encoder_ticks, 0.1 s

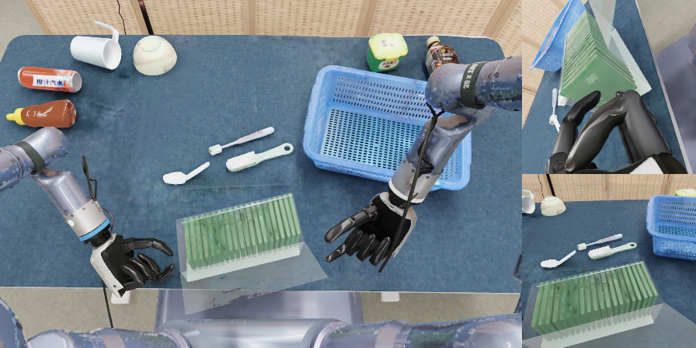R joints 96 -55 -26 -94 2 -56 41, 181 -124 175, -9 99 -12, -11 -13 -98, 81, tips -37 82 128, -49 147 136, -46 76 90, -56 72 72, -63 75 50. L joints -46 -90 -28 -46 -137 90 82, 199 166 60, 34 -85 -39, -71 3 -70, 19, tips 21 96 109, 46 113 133, 39 78 82, 46 78 64, 56 80 46. Camera -2 -6 795, 47 -1 -88, -2 -100 0
3141,1427,1756,975,2074,1407,2518,81,-37,82,128,-49,147,136,-46,76,90,-56,72,72,-63,75,50,1521,1019,1724,1521,493,3068,2981,19,21,96,109,46,113,133,39,78,82,46,78,64,56,80,46

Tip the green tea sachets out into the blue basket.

3168,1345,1727,1046,2089,1376,2617,67,-35,86,125,-50,142,136,-46,76,90,-56,72,72,-63,75,50,1521,1019,1724,1521,493,3068,2981,16,21,96,109,46,114,133,39,78,82,46,78,64,56,80,46
